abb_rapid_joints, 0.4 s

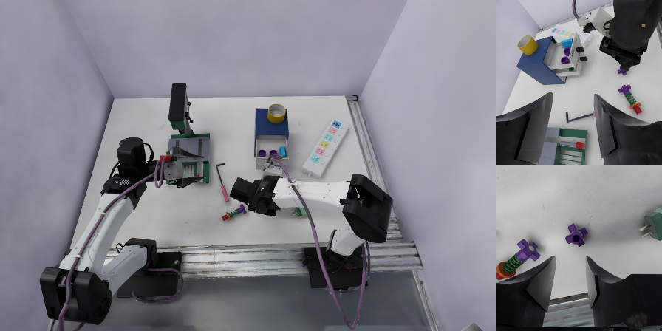R joints 64 90 57 -49 29 77, 171 -73 74, 49 -11 -86, -26 -97 -2, 39. L joints -8 54 40 -12 69 49, 225 120 256, 18 -97 -14, -90 -11 -41, 55. Camera -184 -2 954, 51 -2 -86, -3 -100 1
T_ROB_R: MoveAbsJ [64.1,90.4,56.8,-49.1,28.9,77.4], vmax, fine, tool0;
T_ROB_R: g_MoveTo 39.4;
T_ROB_L: MoveAbsJ [-8.3,53.5,39.7,-11.6,69.5,48.8], vmax, fine, tool0;
T_ROB_L: g_MoveTo 55.5;

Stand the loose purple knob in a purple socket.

T_ROB_R: MoveAbsJ [65.0,90.5,55.8,-50.2,28.9,79.0], vmax, fine, tool0;
T_ROB_R: g_MoveTo 39.2;
T_ROB_L: g_MoveTo 56.3;
